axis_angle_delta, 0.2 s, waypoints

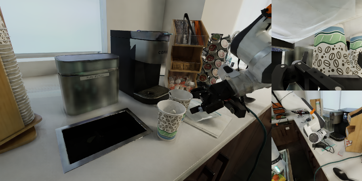R 503 55 66, 51 70 -50, -80 59 1, 88. Camera 257 490 321, 73 -54 -41, -57 -82 5

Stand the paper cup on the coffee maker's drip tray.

position: 1.0 1.6 0.0; rotation: 0.61 -0.65 0.46 2.2; gripper: 8.8
